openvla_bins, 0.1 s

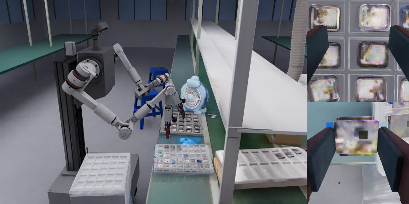R 90 206 1728, 0 94 35, -16 35 -92, 36. L 222 98 2008, 40 87 28, -10 34 -93, 54. Camera 866, 0 -94 -34

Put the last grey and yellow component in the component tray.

120 132 118 129 122 126 84 126 127 127 128 128 129 255
